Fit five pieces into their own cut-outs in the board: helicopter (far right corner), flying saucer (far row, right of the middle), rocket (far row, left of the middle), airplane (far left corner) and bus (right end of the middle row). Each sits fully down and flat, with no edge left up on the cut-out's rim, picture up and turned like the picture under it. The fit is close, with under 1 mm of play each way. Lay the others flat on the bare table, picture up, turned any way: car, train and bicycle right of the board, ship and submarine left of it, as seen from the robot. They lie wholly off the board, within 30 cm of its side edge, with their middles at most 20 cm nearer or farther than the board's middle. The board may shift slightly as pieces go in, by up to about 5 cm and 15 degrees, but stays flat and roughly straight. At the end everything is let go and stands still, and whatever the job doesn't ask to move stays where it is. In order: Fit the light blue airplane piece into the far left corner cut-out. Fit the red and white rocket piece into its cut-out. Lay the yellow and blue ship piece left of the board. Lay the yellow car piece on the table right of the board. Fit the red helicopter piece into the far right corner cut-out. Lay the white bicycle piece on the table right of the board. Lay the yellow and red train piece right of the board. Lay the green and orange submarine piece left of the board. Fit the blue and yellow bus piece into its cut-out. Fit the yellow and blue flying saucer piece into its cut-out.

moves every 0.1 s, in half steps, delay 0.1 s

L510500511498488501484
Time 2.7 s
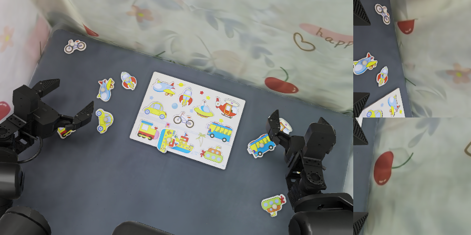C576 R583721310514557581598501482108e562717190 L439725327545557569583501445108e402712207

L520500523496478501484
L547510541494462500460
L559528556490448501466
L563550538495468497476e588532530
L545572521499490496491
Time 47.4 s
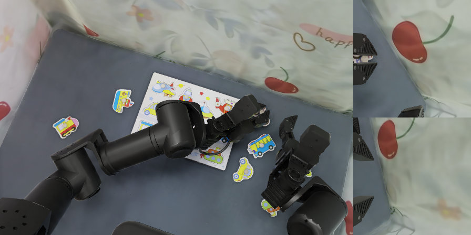C576 R590725301543562566584500445063e569714186 L569749316566563541552500415012e444710268

L501508502500500500514e492490520
L496504506501500502514
L497502503500498500512
L499500503500498500505
hold
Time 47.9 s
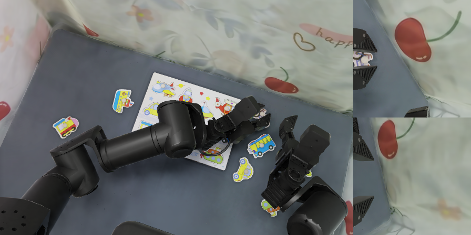C576 R590725301543562566584500445063e569714186 L569750316566563541553500415025e444709270

hold
hold
R516490499503508497500 L496482501
R534480495505516496500 L494464502
R556468492508526493500 L456450502502488499500
R575454490511534490500 L414448501502478499500
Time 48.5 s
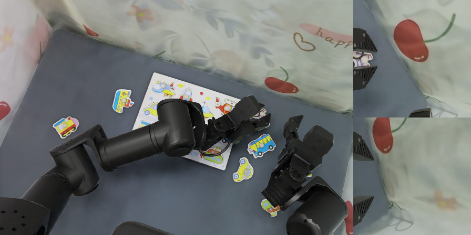C576 R596722300552558563577499437063e568715187 L565744317564563544556501417025e440711267

R559462493508526493500 L381472491499472498509e417532454
R537476496507518496500 L368486491499468498509e409530442
R521488499503510497500 L363500489499466498511
R504498501e511496501 L365498488499466498507
Re515496499 L363502487497466499509
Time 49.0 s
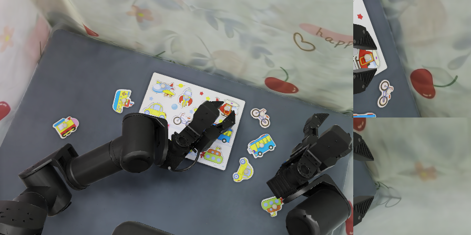C576 R605716298563553557567500426063e566715189 L532741316549563560577501436037e421716254

L361500489499468498507
L361502487500466500509
L361502487498466501506e427490402
L361500487497466499509e430482399
L356502491500464500507
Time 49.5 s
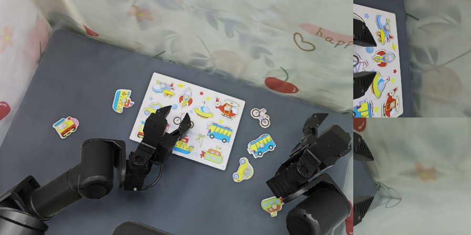C576 R605716298563553557567500426063e568715189 L497740314529563572593500462048e400714234

L358504491500466500509
L361504487498466501506
L357502489499466503509
L357502489501466502507e455442410
L355502489501466502506e465440408
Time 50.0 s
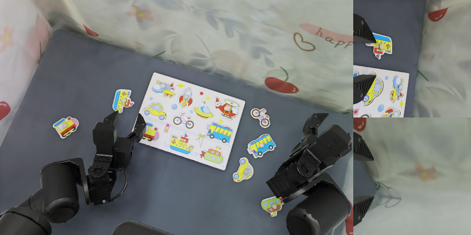C576 R605716298563553557567500426063e568715189 L462740312506562578600500492060e385702213

L356504487498464501500
L359502488498466501500
L361502487498466501500
L379504490499470503500
L401506493501476502500
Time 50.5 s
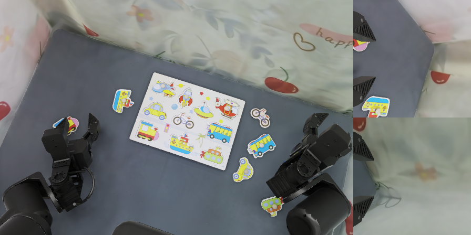C576 R605716298563553557567500426063e568715189 L428740310483563576598500522063e380690196

L437514496500486500500
L465522495498492501500
L487514498
L496504499
hold
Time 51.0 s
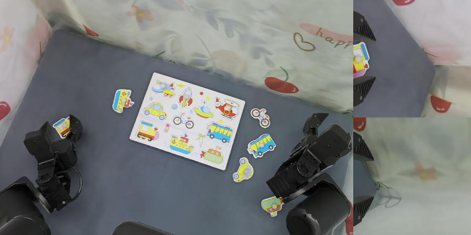C576 R605716298563553557567500426063e568715189 L419743309477563574596500529063e381686191

hold
L502516499502500499464
L501530497502502499464
L501538496500500500473
L499532498500500500490
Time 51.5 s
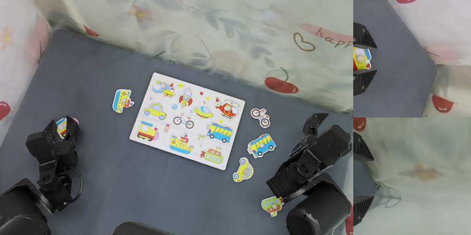C576 R605716298563553557567500426063e568715189 L419748309477562575596500529030e381687191

L504520499499500498469
L502506499498500501471
L500500500500500500480
L500500500500500500488
L500500500500500500488
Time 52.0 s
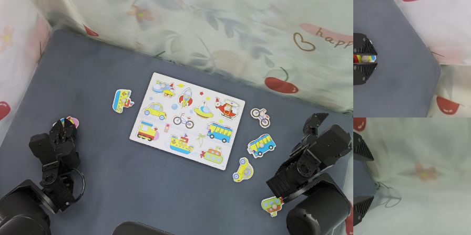C576 R605716298563553557567500426063e568715189 L419750309478563575596500528013e381687191

L500500500500500500488
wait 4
L504480499
L506460498500502500490
L549452482500520500490
L588454466500536500490
L621474451500546500490
L633490445500550500490
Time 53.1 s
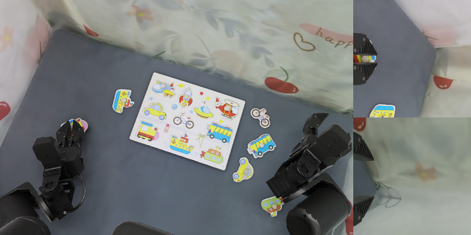C576 R605716298563553557567500426063e568715189 L435740304494562579600500508013e377683193

L640504439497552499490
L638502439497552499490
L637500442497552499490e492526547
L638498446499552498490e503542552
L639496447499550498490
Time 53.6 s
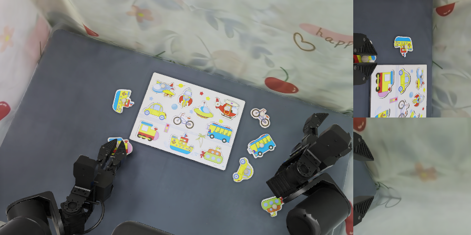C576 R605716298563553557567500426063e568715189 L469741289530563572592500462013e374685204

L639496447502550499490
L639492449501552497490
L640494447501552497490
L638492452501552497490
L639494449501552497490
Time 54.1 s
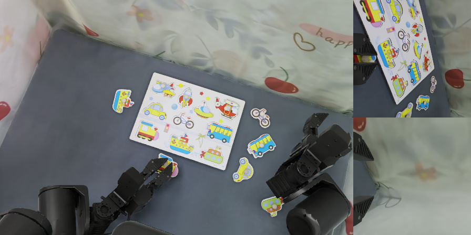C576 R605716298563553557567500426063e568715189 L500741276556564553569500428013e382700219

L638492452504550499490
L637494450502550499490
L637494450502552499490
L635498451502552499490
L624512454504548499490
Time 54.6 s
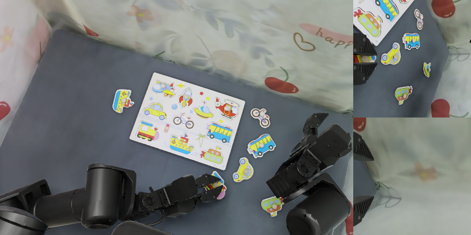C576 R605716298563553557567500426063e568715189 L539741260576563518525498403013e408716242

L613526458504542499490
L571540474503528501490e556496547
L536546488501514502490
L511540494
L503526497
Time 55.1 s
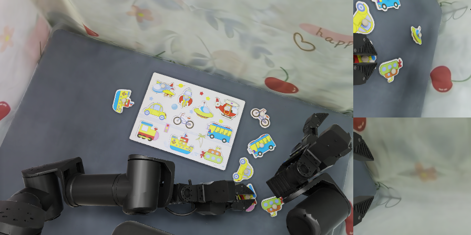C576 R605716298563553557567500426063e568715189 L555748254578562502504499400013e422717255

L499510498501502502514
L497506499501502502514
L498502501500500500512
L499502498500500500505
hold
